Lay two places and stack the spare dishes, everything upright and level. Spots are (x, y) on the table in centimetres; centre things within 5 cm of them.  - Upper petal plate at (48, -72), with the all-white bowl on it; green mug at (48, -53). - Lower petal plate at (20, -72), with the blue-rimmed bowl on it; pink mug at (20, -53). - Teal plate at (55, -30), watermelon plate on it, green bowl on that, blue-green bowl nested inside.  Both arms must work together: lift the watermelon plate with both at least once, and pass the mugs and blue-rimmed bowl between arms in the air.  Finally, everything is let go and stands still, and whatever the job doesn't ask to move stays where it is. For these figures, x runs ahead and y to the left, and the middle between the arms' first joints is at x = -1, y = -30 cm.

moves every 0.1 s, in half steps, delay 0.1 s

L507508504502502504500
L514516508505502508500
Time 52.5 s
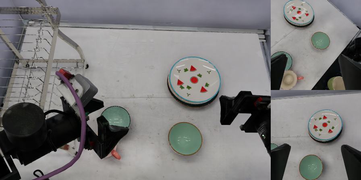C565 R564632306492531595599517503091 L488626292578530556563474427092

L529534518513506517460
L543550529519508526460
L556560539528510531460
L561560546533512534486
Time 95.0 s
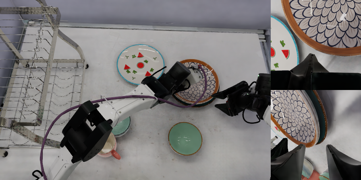C565 R577709336470580552537560429037 L535713356538573557551535421000

R490514508500500500485 L627444507491502441500
R489520510 L624446503494506445500
R491526511 L618448499497508451500
R491530511 L610440499502508454500
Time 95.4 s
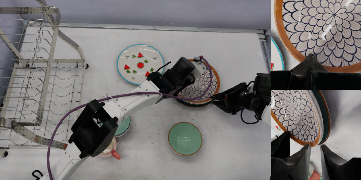C565 R575709337470579554538562431020 L544715357546572552561517423000

R491534511 L606432499505510456500
R495534509494502499500 L597428498508510460500
R498532508494502499500 L592428499510512464500
R500532507494504499500 L589428500512512465500
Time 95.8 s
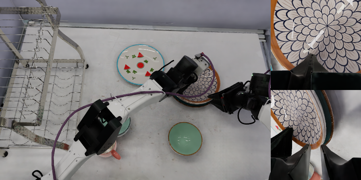C565 R573711339469578554538562432020 L549716358549571550565508425000

R499532509494504499500 L586430496512512465500
R498534508494504499500 L589432495512512465500
R496532507494502499500 L587430494512512465500
R500528504495502497500 L585428495514514469500
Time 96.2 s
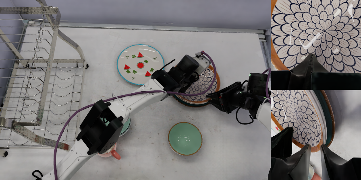C565 R572712340469578554538562432020 L551716358551570550567504426000

R502526501495502497500 L579428494516516470500
R504524500495504497500 L573426495517516473500
R504524500494504499500 L571426494517516473500
R504522500494504499500 L570426496517516473500
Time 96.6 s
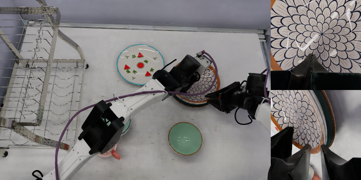C565 R572713340469578554538563432020 L553716358551570549568502426000

R504520500494502499500 L570426496518516471500
R503518499494502499500 L567430498518514474500
R503514499 L553444502516510477500
R503512499 L538450511516506482500
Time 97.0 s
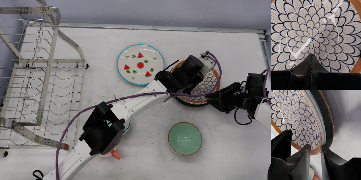C565 R572714340469579554537562431020 L558713356557567547564500423000

R501510498 L523458521514502485500
R501508498 L511466521511500490500
R500496500 L504474516509498494500
R499488502 L499484513505498496500
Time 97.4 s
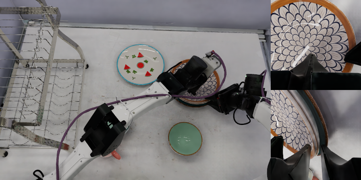C565 R573717340470581551537559428019 L563709356563561548562499421000

R499486502 L495492509
R499488502 L491498506
R499488502 L490500505
R499488502 L491500504
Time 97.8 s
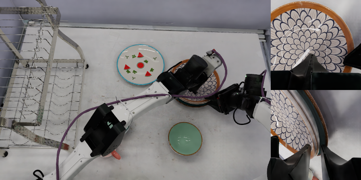C565 R573717340470581551537559428019 L564708356564559549562499421000

R499488502 L491500504
R499488502 L493500500
R499490502 L496500500
R499494502 L497500498
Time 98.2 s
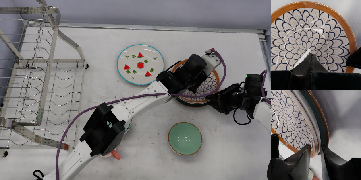C565 R573716340471580552537560429019 L563707357564559550562499422000

L497500498
L498500496
L498500496
L498500496
R507496504 L498500496
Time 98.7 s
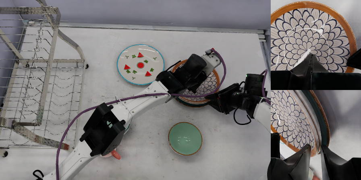C565 R572716340470580552537560429019 L563708357564559550562499422000

R512494507 L498500496
R512494507
R509500505 L499496497
R509506501 L501494498
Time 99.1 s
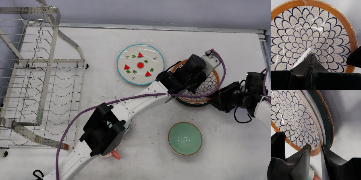C565 R572715341469579553538561430019 L562708357563560549562499422000

R511508497498500499492 L500496500
R512510496498500499492
R511510497498502499482
R509508501500502500487
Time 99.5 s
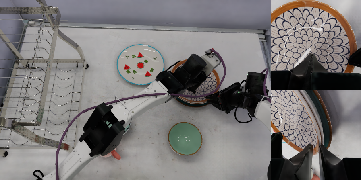C565 R573715340469580551538560429010 L562707357563559550562499422000

R507506504503502499493
R508504507
R508504507
R508504507
R508504507
R508504507
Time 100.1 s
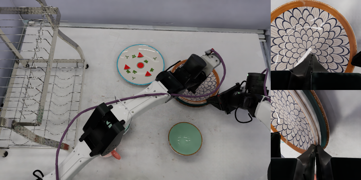C565 R573715339469581551538559429002 L562708357563560550562499422000

R508504507
R506502506
R506502506
R506502506
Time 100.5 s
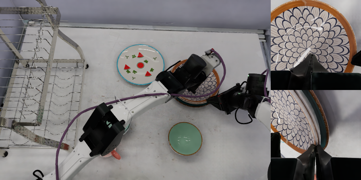C565 R573716339469580551538560430002 L562708357563560550562499422000

R506502506
R506502506
R506500506
R504500505
R503500507
R503500507
R503500507
R502500504
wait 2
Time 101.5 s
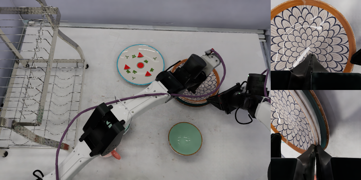C565 R573716340469579552538561430002 L562708357563560550562499422000

hold
R502494501
R503486499
R504470498
R506454494
R508436486
R512420479
R514422469
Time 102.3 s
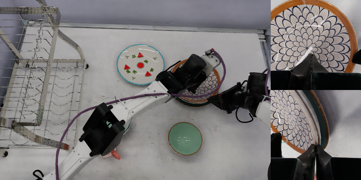C565 R574714340470580551539559429002 L562708357563560550562499422000

R516432463
R509460461
R505484461497498505498
R490506459493494508500 L502504501
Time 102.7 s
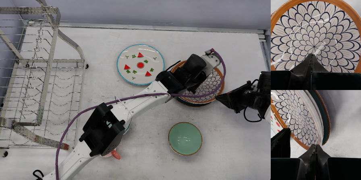C565 R580706339475579556537562430000 L562708357563560550562499422000

R476522458489490507500 L502510501
R471524455488488509500 L502524501
R500500500500500500500 L500500500
R500500500 L500500500
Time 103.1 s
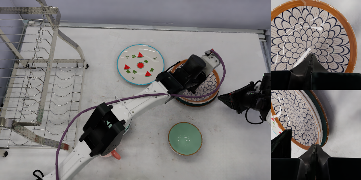C565 R581707339476578558537563431000 L562709357563560550562499422000

R498502496 L502490501
R489506487492498505500 L502490501
R483510478489496507500 L502490501
R481512474486496508500 L502490501
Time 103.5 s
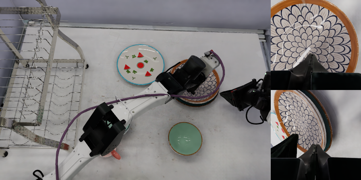C565 R584705342480575563538565434000 L562710357563560549562499422000

R482512473486496508500 L502490501
R480512471486496508500 L502490501
R478514470485494510520 L502490501
R476514469485494510520 L502490501
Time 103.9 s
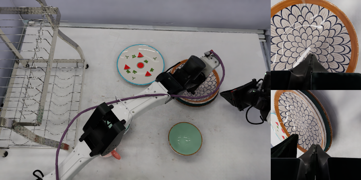C565 R584706342480575562538565434001 L562710357563560549562499422000

R470516468482492510518 L502490501
R464516467481490512500 L502492501
R459520464480488514500
R453520462479486515500
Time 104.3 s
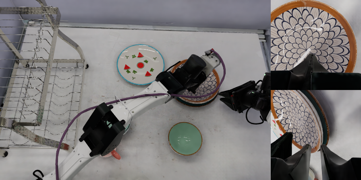C565 R582707339477578559537563431019 L563708357564559550562499422000

R449524469480486514500 L498506499
R447528475482486515500 L498506499
R457524479484490511500 L500506500
R464522485488492509500 L500506500
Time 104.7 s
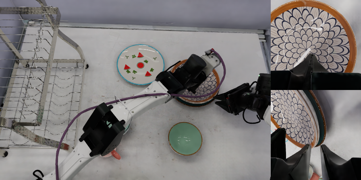C565 R578710337472580553537560429019 L562708357563559550562499422000

R470518491491494506500 L500504500
R471520494493496508500 L500504500
R474522496494496506500 L500504500
R477518495494496506500 L500504500
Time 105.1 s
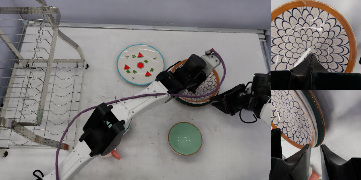C565 R575713337470581550537559428019 L562708357563559550562499422000

R477520495494496506500 L500504500
R475522494494496506500 L500504500
R478520494494496506500 L500504500
R479514492495496504500 L500504500
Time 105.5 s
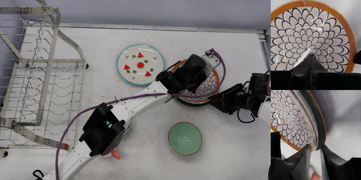C565 R575715339469581550537559428019 L562708357563559550562499422000

R482510487493496503500 L500504500
R482508487493496503500 L500504500
R483508485493496503500 L500504500
R483508485493498503500 L500504500
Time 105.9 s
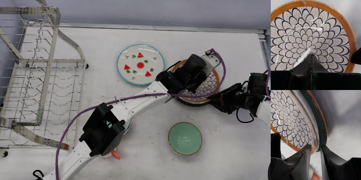C565 R574715339469581551537559429019 L562708357563559550562499422000

R486508485493498503500
R490508485493498503500 L500504500
R495508485493500503500
R497508486493500503500 L500504500
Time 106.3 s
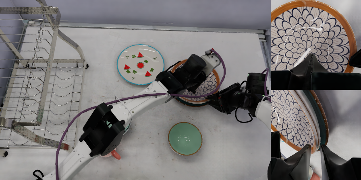C565 R573715339468581550538559429019 L562708357563559550562499422000

R496506488
R497504493
hold
hold
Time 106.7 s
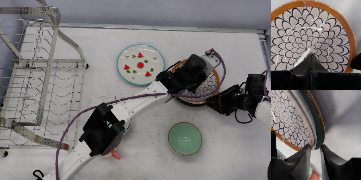C565 R572716338467582548537557427019 L562708357563559550562499422000

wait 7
R502498508
R506498513
R506498520
R508492526
R510490527
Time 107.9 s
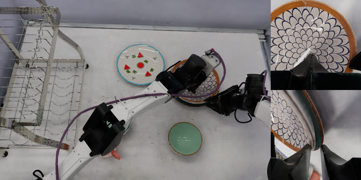C565 R572718338466582546536557426019 L562708357563559550562499422000

R510486522
R509484520507500497500
R510486515507500497492
R511488513507500497492
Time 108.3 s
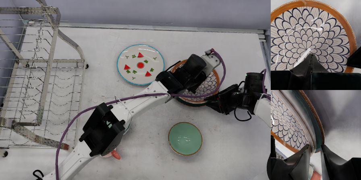C565 R572718339466582546536556426019 L562708357563559550562499422000

R511488513507500497482
R510490511505500496487
R511492509503500495493
R511492509503500495495
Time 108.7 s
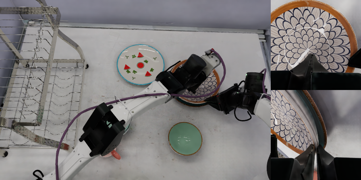C565 R572718339465581547536558427005 L562708357563559550562499422000

R511492509503500495495
R509492508503500495495
R509494508
R508494507
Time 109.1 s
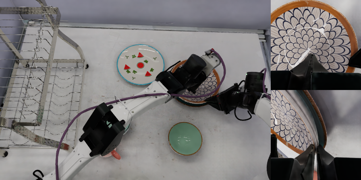C565 R572717339465582546537557427005 L562708357563559550562499422000

R506494509
R506494509
R505494508
R505494508
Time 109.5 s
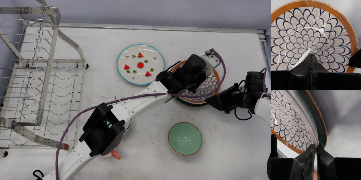C565 R572717339466582546537557427005 L562708357563559550562499422000

R505494508
R505496508
R505496508503502499515
R505496508503502499515
R503494507504502500514
R494500499
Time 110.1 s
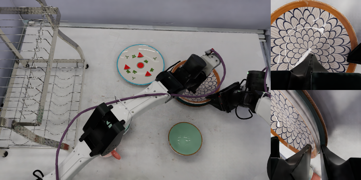C565 R574717341468582548538557427018 L562708357563559550562499422000

R488506488
R487506487495498504500
R487506487495498504500
R488502488495498504500
R490498489
R492498490
R492498490
R492498490
R492498490
R492498490
R492498490
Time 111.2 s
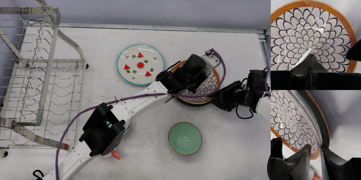C565 R574716342468581549537558428019 L562708357563559550562499422000

R495500490499498502492
R498500492499498502492
R499500495500498500482
R499500497502500501487
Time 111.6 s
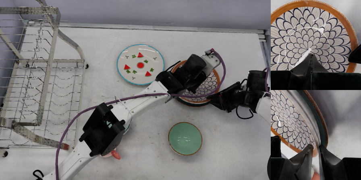C565 R574716340467582547537557427009 L562708357563559550562499422000

R500500500503500499493
hold
hold
hold
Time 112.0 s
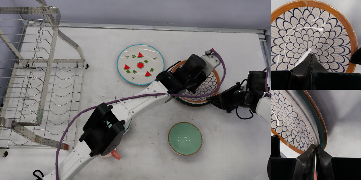C565 R573716340467582547537557426003 L562708357563559550562499422000

hold
hold
hold
hold
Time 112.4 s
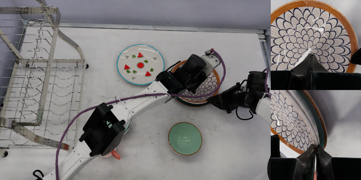C565 R573716340467582547537557427003 L562708357563559550562499422000

R502492501
R503486499
R504470498
R506454494
R509440489
R513430487
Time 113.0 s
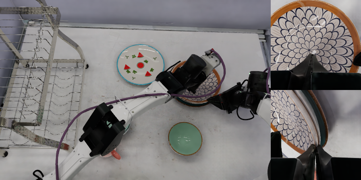C565 R573714339467582547537557427002 L562708357563559550562499422000

R518438483
R523446481
R523464488509496501498
R519482488509496501498
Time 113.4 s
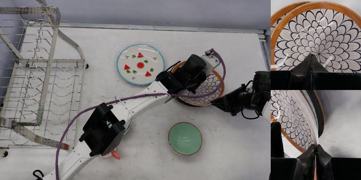C565 R575709334468584545536554424003 L562708357563559550562499422000

R513496494508494502498 L500506500
R507506497508494502498 L500510500
R504504500506496501498 L503522499
R504504500 L504530500
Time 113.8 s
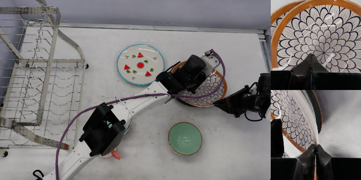C565 R576709333468582547537556426003 L562709357563560550562499422000

R504502500 L506536501
R504502500 L506538501
R504502500 L509532501
R504502500 L509522501
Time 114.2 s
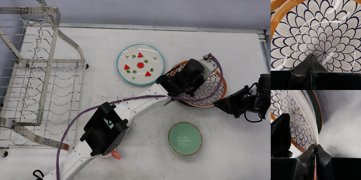C565 R576709333467582547537557427003 L562716357562561549562499422000

R504502500 L509514501
R504500500 L507518500
R504500500 L505522496
L503524495
